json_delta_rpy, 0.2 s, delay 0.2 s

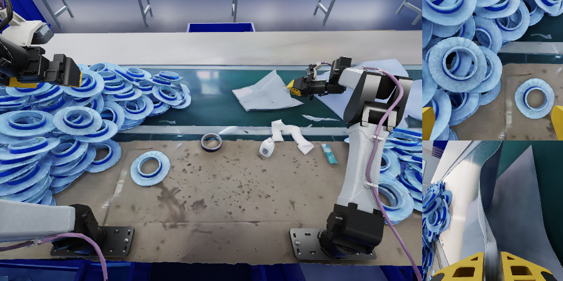R 590 -336 64, 46 80 -38, 18 -50 -85, 8. L 278 359 319, 47 0 -88, 2 -100 0, 93. Camera -78 -8 573, 60 2 -80, 1 -100 -1

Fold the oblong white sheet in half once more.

{"right": {"position": {"x": 0.0, "y": 0.2, "z": 0.3}, "rotation": {"roll": 0.2, "pitch": 0.1, "yaw": -0.2}, "grip": 0.00}}
